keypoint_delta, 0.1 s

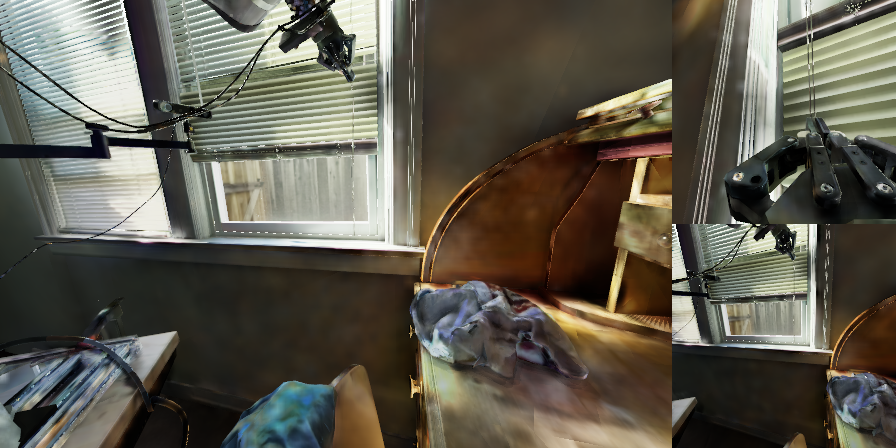R 54 -275 728, 52 65 55, -73 0 69, 5. Camera 316, -1 20 98, 100 6 0

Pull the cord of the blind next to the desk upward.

R499500498520500480479501519
